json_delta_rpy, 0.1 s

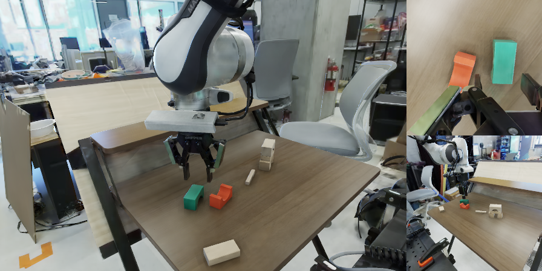R 656 150 66, -4 0 -100, 80 60 -3, 54. Camera 227 426 369, 77 -53 -37, -58 -81 -4

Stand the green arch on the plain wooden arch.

{"arm": {"position": {"x": 0.0, "y": -0.3, "z": 0.5}, "rotation": {"roll": 0.1, "pitch": 0.2, "yaw": 0.0}}}
